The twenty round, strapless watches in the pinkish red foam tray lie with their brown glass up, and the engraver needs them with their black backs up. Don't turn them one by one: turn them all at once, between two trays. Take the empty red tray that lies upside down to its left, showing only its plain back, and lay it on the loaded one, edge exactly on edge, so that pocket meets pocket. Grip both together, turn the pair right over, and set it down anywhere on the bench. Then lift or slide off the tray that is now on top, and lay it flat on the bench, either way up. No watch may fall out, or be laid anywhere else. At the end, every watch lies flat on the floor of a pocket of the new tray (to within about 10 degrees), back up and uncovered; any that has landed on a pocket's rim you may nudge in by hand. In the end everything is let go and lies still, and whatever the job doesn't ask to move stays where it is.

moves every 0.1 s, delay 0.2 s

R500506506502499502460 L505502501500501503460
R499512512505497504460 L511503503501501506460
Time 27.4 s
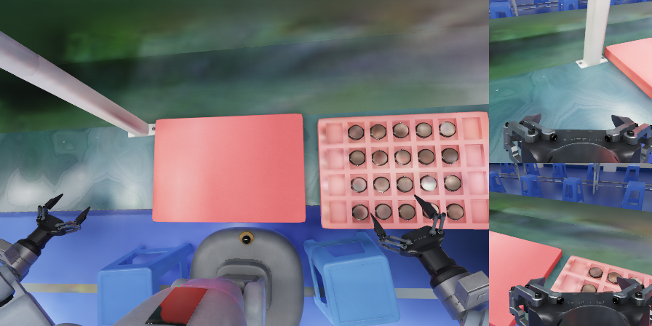C579 R562694249468556576593502538103e557668108 L339735255531560574592500461104e366709125

R499525525509494509467e516503515 L526506506503504513466
R499535535513492513486e524510527 L536508508504505519485e516492481
R500543539513492516500 L544506508505507521495e517488477
R500543542514492516500 L546506506505509521500
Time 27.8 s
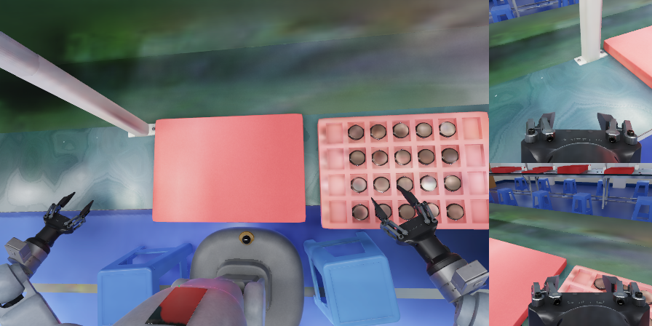C579 R560702259455541579588506547062e562672115 L346738257521563575590518459061e371708122

R501541542513492514500 L545504504507509521500
R502539541510492513500 L543503502508509520500
R503535539506492510500 L541503496509511519500e505468471
R504532538504491508500 L538502492510512519500e495460469
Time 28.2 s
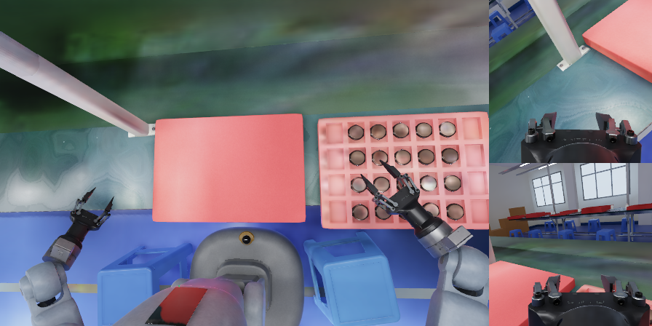C579 R557718275438514577578514560061e571682136 L362741259510561579573549453060e378701112

R505528538501491505500 L534505483510513518500
R507526538498491502500 L533504480511514515500
R508522535493489495500 L526506474511514513500e490453477
R508521534489488491500 L522508470512515512500e479452482
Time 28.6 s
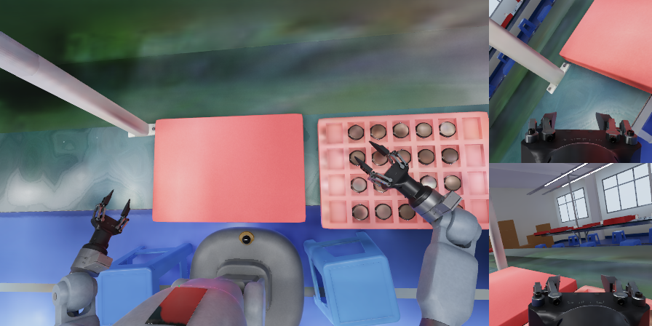C579 R556728287427507568568519571061e575691159 L373741256509551586550572452060e380689103

R511511528486488484500 L520514466512516511500
R513506522485489480500e514468547 L518516465512516510500
R513499514486490476500e516462533 L515519466513516508500e478484501
R512499507486490474500 L514520468513517507500e466490508
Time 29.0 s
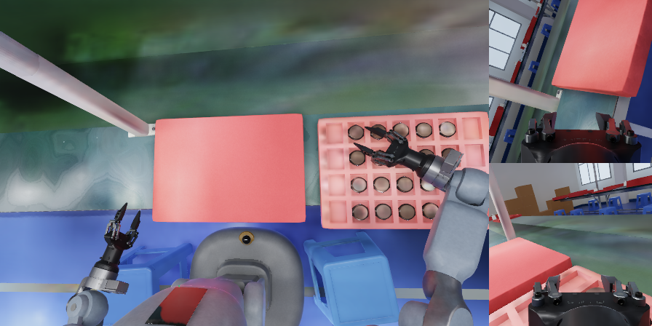C579 R559737300420535548557521579061e577688184 L384742244524533591522590462060e375674097

R510493501489490474500 L515524470512518506500
R509488497492490473500 L516523473513518505500
R512486487494490472500 L518521481514519503500e462518526
R511482481495489472500 L520519487513519502500e455520534
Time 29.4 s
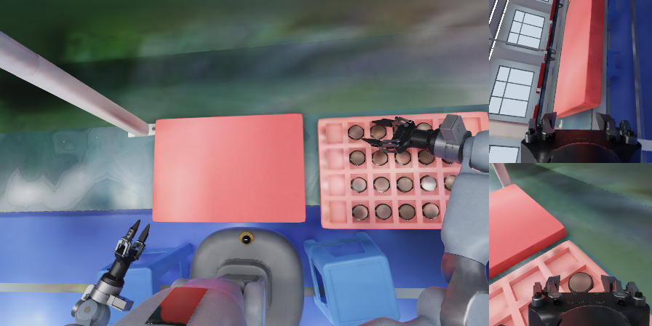C579 R563737300433567531554516583061e582676192 L391747234542518589507597477060e366673100

R515480468498488474500e516459477 L521514494511518501500
R514476459501486476500e516453465 L522509499509516500500
R518476447503486481500 L515505502507511500500
R514476441505485486500 L509503501504506500500e483506518
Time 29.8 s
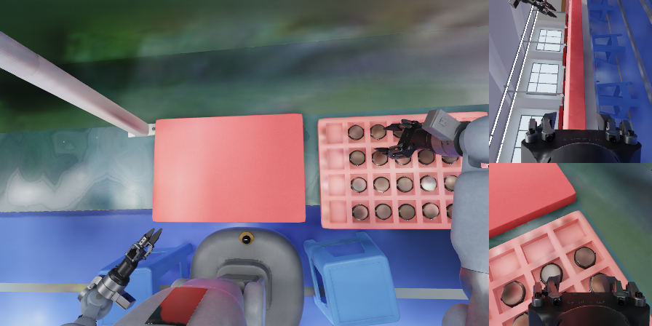C579 R570730290460590519544500590061e587660185 L400752230564504577500600495060e352681111

R516480436508488491500 L504503499e485499512
R515483435511489494500
R515491433514492497500
R512494437517494500500e460427453
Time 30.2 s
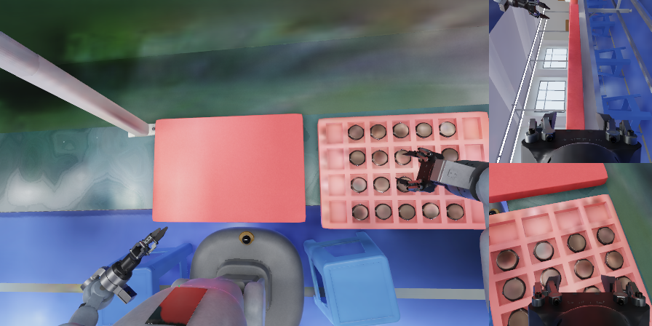C579 R578720268473593525526482595061e588630162 L404753230570500571500600500060e347684117

R509499446519497500500e465453459
R509503454520499499500 Le493497505
R505507462521500499500 Le492497505
R507509467521501498500
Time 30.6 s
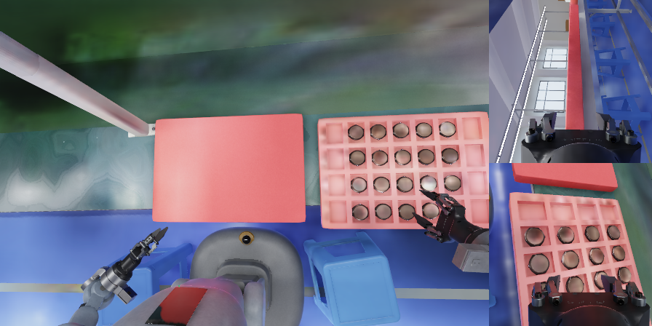C579 R585717244472581551517452586061e574604141 L404753230570500571500600500060e346684118

R506512472520502497500
R507514475521503497500
R507518478521502497500
R511522478521502496500
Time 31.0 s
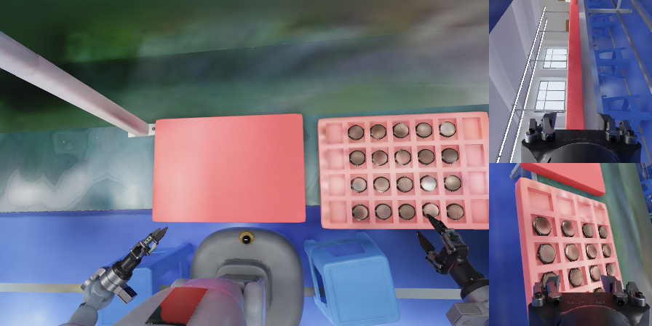C579 R588721234477566572516430570061e569608129 L404753230570500571500600500060e345683118

R514527482521502495500
R514531484521502495500e518545507
R514535489520501495500e527547523
R514540489518499495500
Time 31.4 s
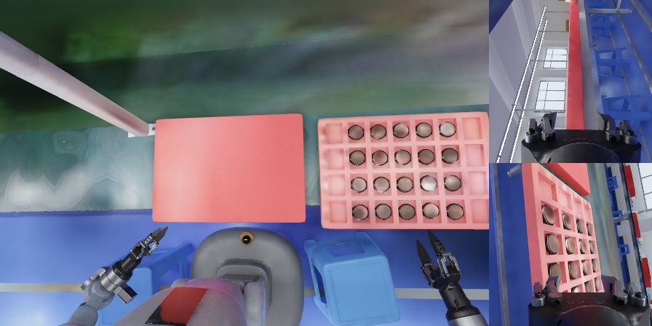C579 R592730226482537591511409539061e572629121 L404753230570500571500600500060e344683119

R517538496518498494500 Le495498504
R518537501517498494500 Le495498504
R516530506514498495500
R515524507512498496500
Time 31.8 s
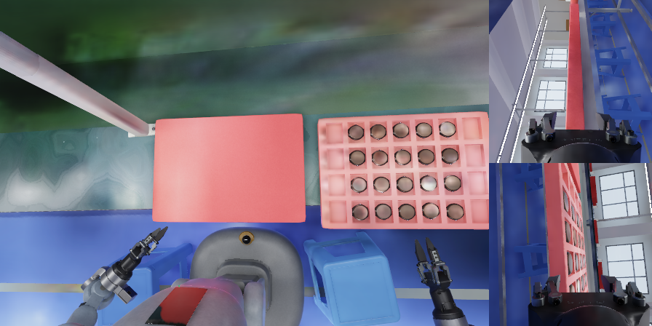C579 R596745223480512597505401514061e577654128 L404753230570500571500600500060e344683119

R512516506508499497500e481554501
R510511504505500498500e482539498
R508503501503501498500
R505500501
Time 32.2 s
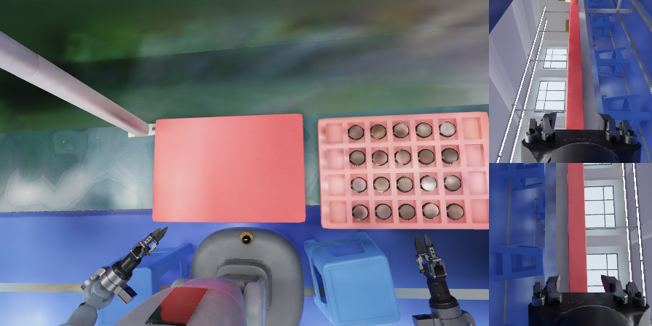C579 R599752225478501597501400501061e573675131 L404753230570500571500600500060e343683119

hold
hold
hold
hold
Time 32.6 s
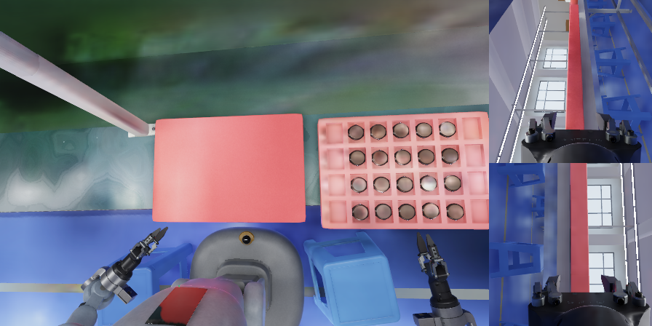C579 R601752225478500598500400500061e571678130 L404753230570500571500600500060e343683119

R499500504 L502500503
R498500508 L505500505
R496499516 L509499510
R495498521e495506498 L513498514
R495497524e495508499 L515497515
R494499522 L515497515
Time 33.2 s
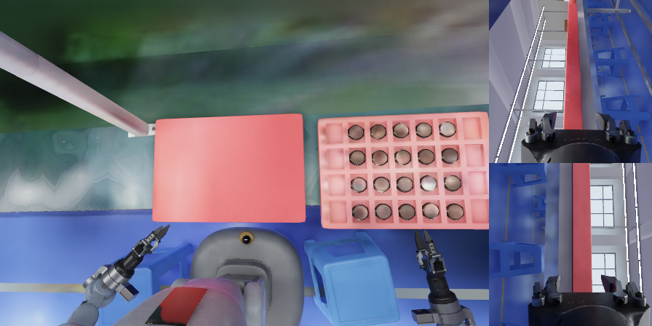C579 R600753230478501598499400501061e571679131 L406754233570501571499600500060e344684120

R494499522 L512498512
R495498523 L509498509
R496498518 L505498505
R497498514 L502498503
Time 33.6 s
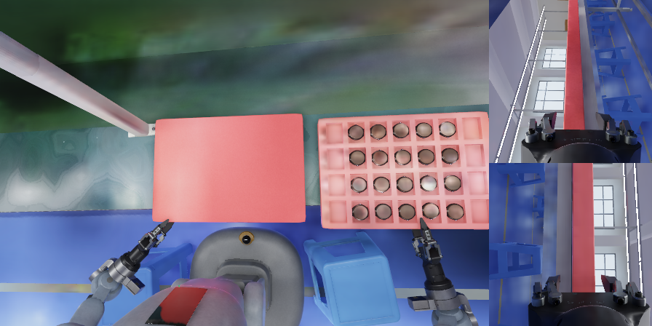C579 R597753239478501598499400501061e570682132 L411754237570500571500600500060e345688121

R499499507 L501498501
R500498503
hold
hold
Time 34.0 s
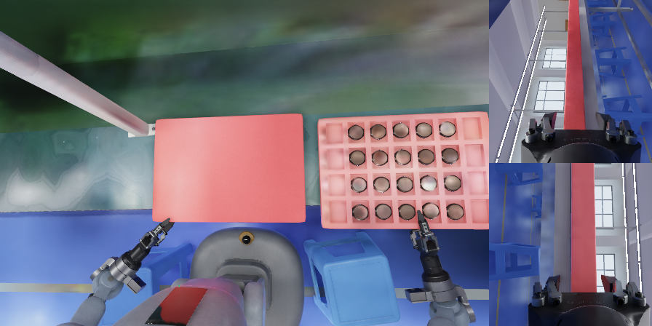C579 R596753242478501598499400500061e570683132 L411753238570500571500600500060e346688121

hold
hold
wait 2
R500500500500501500460 L500500501500501500460
R500500500500501500460 L500500501500501500460
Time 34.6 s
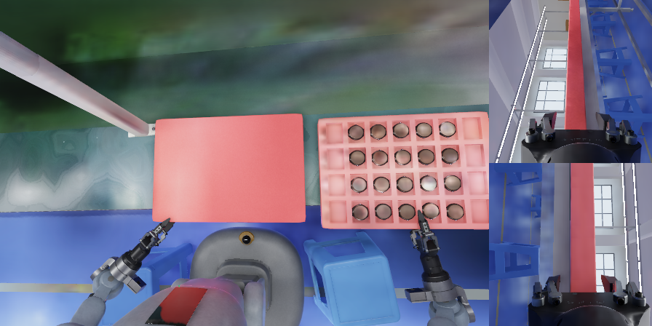C579 R596752242478500598500400500061e570682132 L411753238570500571500600500060e346688122

R499500500500500501460 L499500501500500500460
R500500500500500501470 L499501499500500500469
R500500500500500500472 L499500500500500500471
R500500500500500500472 L500500500500500500471
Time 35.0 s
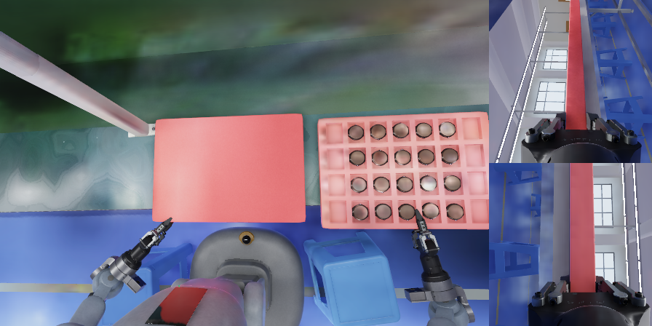C579 R596752242479500598500400500029e570682132 L412753238571500571500600500030e345688122

R500499500500500500472 L500497500500500500471
R500498500 L500493500
R499496500501500500490 L500484500
R498494500502501500490 L500476500
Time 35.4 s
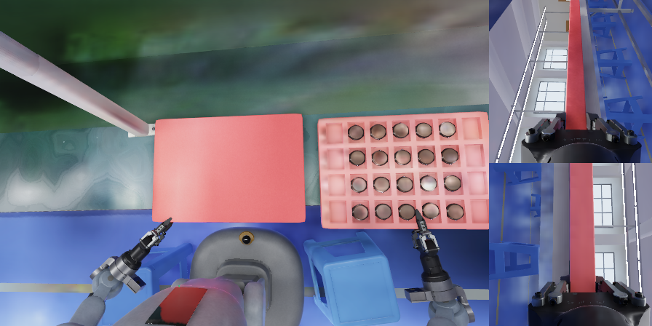C579 R596752242479500598500400500029e570682132 L411752238571500571500600500030e345688121

R490492499502503501490 L501469501
R484490500503504501490e497490487 L503466501
R472490500503505500490e492490480 L503467500e490479497
R464490501503507500490 L503469500e490479498
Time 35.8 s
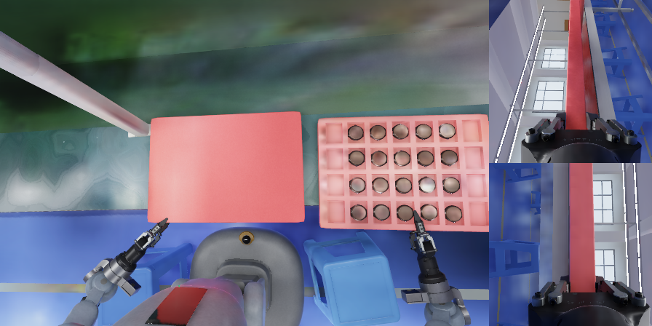C579 R593752241483500598500400500029e568681127 L411743238570501571499600499030e343681119

R457490501503508501490 L503477500
R456490502503508501490 L503483500
R456490502503508501490 L502490501
R456489502503508501490 L501494501
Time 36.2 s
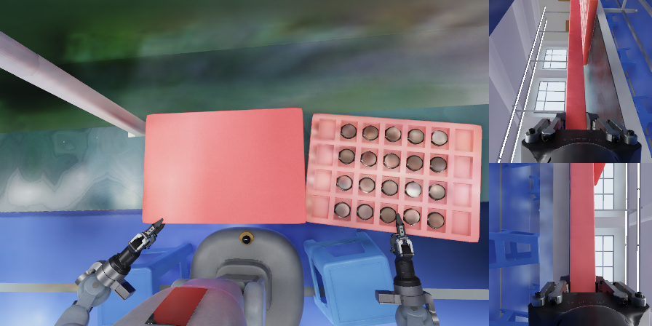C579 R581752240493500600499400500029e562679119 L411736238571501571500600499030e341675118

R455490502502508501490 L501496501
R454490502502508501490 L501496501
R453490501503508500490 L501496501
R454490501503507500490 L501496500
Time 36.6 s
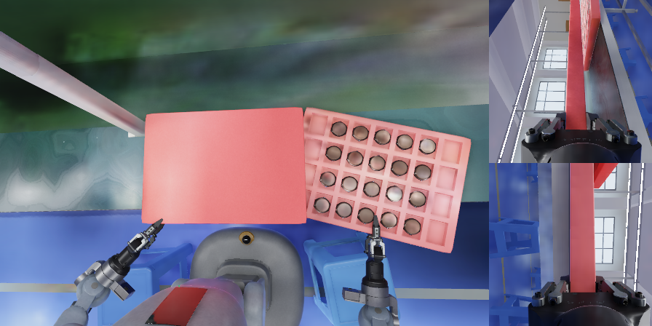C579 R564752238509501600500400501029e550681109 L411735238571501571500600499030e340675118

R458490502503507500490 L501497500
R461491503502506500490e461513488 L500498500
R469493503502504500490e465511491
R478494503502503500490
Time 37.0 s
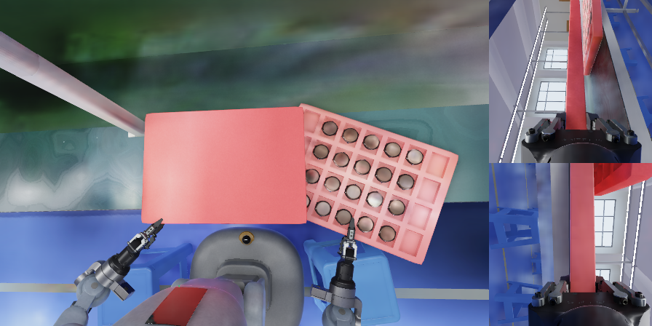C579 R550752237519500598500400500029e539684104 L411734238571500571500600500030e340675118

R489497504
R494498504500500500490
R496499503
R497499503e493502499
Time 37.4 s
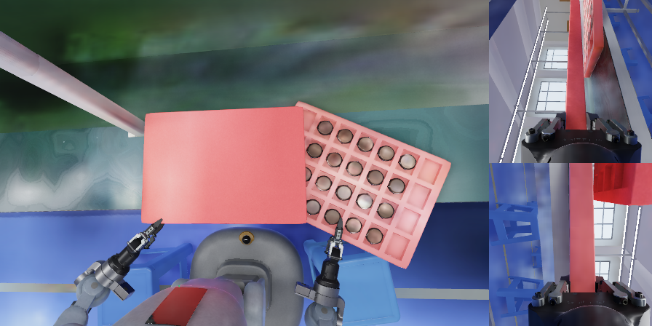C579 R543752237524500597500400500029e530687102 L411734238571500571500600500030e340675118

R497499503e493502499
R497499502
R497499502
R497499502
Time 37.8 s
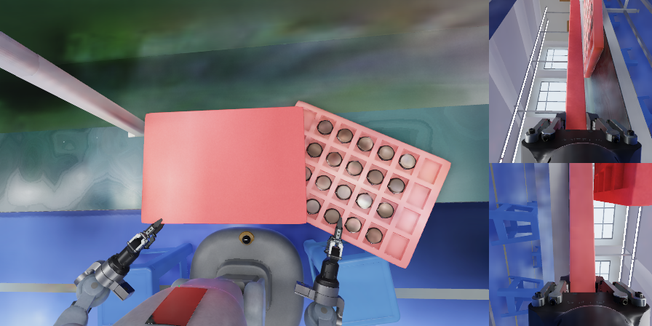C579 R543752237524500597500400500029e528687101 L411734238571500571500600500030e340675118

R497499502
R497499502
R497499502
R497499502
R498499502
R498499502
R498499501
R498499501
R498499501
R498499501
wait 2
R499499501500500500525 L504500501
R499499500500500500526 L507501502
R499500494500500500521 L516502503500502500490
R501503487500501500507 L523502505501504500490
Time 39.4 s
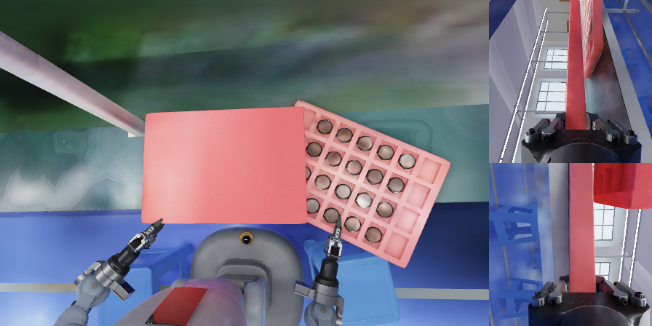C579 R542752238523500597500400500040e528687101 L412734238571500571500600500030e340675118

R498504476 L533501507501505499490
R495504467 L539501508500506499490
R494506460 L549500509500508498490
R493506459 L555500511501509498490
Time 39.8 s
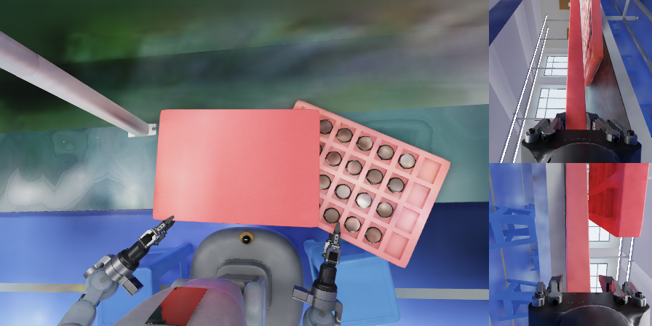C579 R540751231522499597500400499054e527684099 L424735241575500566500600500030e342683122

R494506460 L560501511501509498490
R494505461 L560503511501510499490e510539531
R497504471 L560505510501510500490e510538536
R498505480 L560507509501511500490
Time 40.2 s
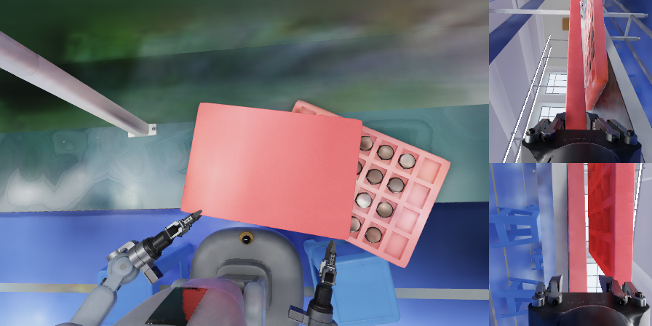C579 R537752218522499597500400498054e524678095 L444736244582498557502600500030e345696129

R501502490 L559506506500511500490
R502503494 L556506506500511501490
R502502497 L547504504500510501490e509523539
R502501497 L539503502501508501490e503516539
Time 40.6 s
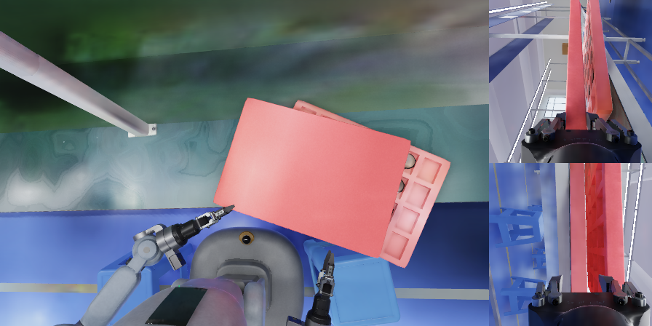C579 R535752212522499597500400499054e523675093 L468738247590498543502600500030e351710143

R502501497 L525504500501506501490
R502501497 L516503499500504500490
R502501498 L508503500
R502501498 L504502500e496500507
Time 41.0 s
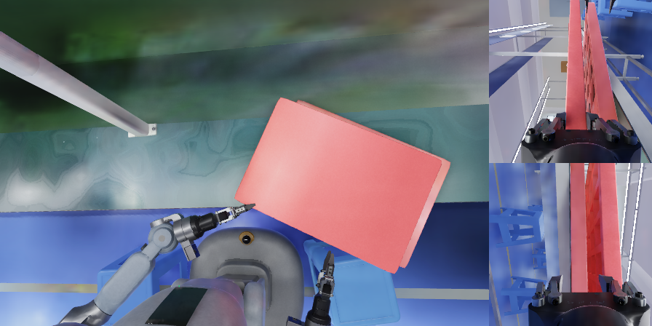C579 R535752211523500597500400499054e523675093 L481739248594499534501600501030e354717155

R502501499 L502501500e495498506
hold
hold
hold
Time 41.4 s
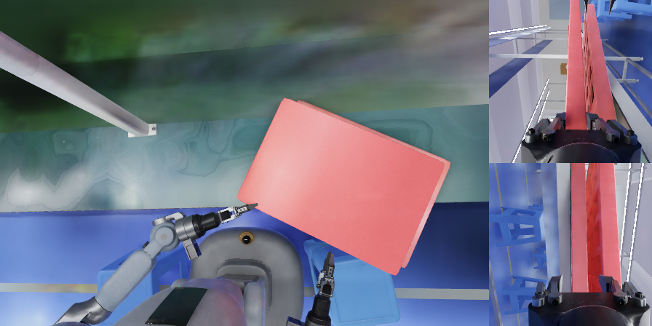C579 R535753211523500597500400500054e522675093 L483740248595499533501600501030e353717157

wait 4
R500499501500499500531 L503500501
R500499502500499500531 L506499502499500501490
R501498504500499500522 L512498503
R501496506500500500506 L517495504498500501490e503504513
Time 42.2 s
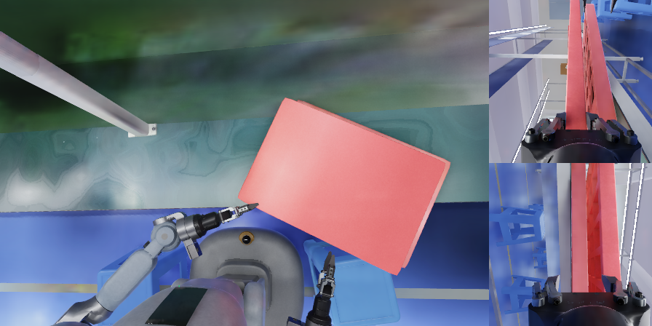C579 R536753211523500597500400500071e523675093 L484740248594500533500600500030e354718158

R501495507 L520494505e504505516
R501495507 L519495505498501501490
R501495507 L515496504
R501495508 L511496503498500501490
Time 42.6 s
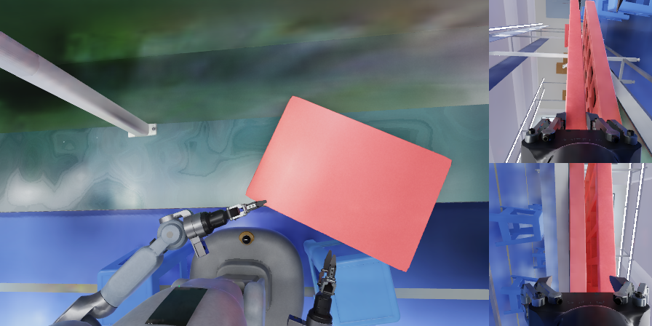C579 R536752213523500597500400500084e523675093 L490739250594502533499600497030e356719162

R501495508 L506498501
R501495508 L503497500499500501490e495499507
R501495507 Le493497508
R501495507 L499498499499501501490
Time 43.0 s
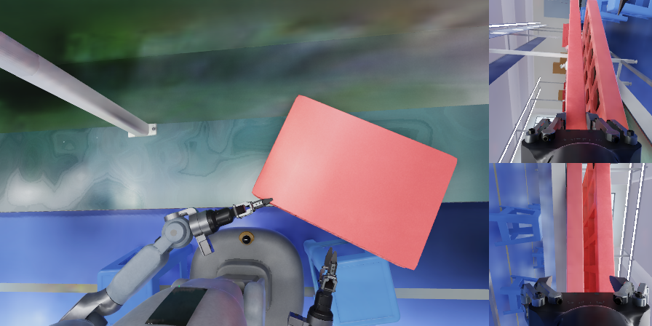C579 R537750215523500597500400500084e524675093 L494739251594505533497600494029e359721163

R501496505
R500497504
R500499502
hold
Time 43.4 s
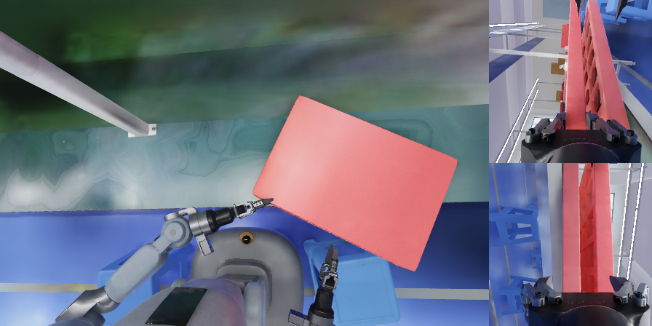C579 R537749218523500597500400500084e524674094 L494738251595506532496600493029e357721165

hold
hold
hold
hold
L500501501498500501528
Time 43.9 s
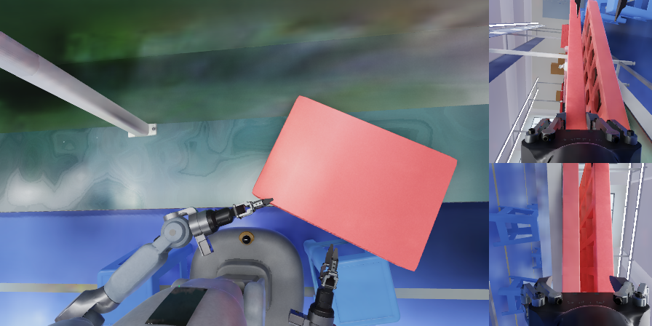C579 R537749218523500597500400500084e524674094 L494738251595506532496600493029e357721165

L501501502496500503528
L501503503489500506524
L501501504484500508508
L501498504483500509500
L501499503482500509500
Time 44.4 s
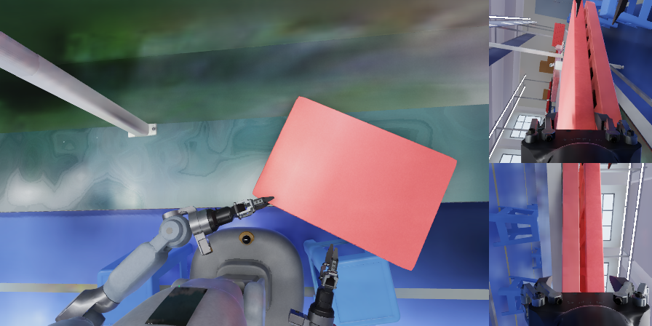C579 R537748218523500597500400500084e525674094 L494740252594519530488597477056e358721167

L497497498490500505500
L492496494
L485501487
L482502485
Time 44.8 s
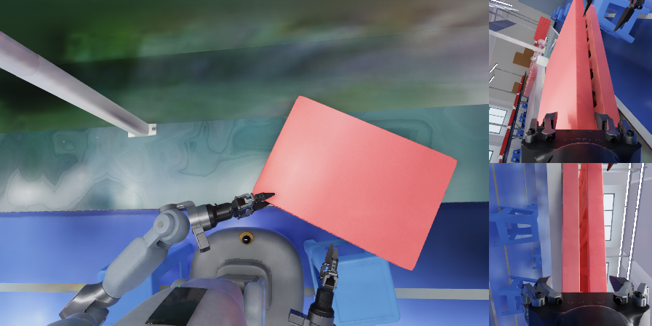C579 R537748218523500597500400500084e525674094 L493740251592530527481591463057e357721168

R500500503 L472500481500500501500
R501500506 L464500478501499501500
R503499513 L453497482504497503500
R505499518 L446496487506495504500
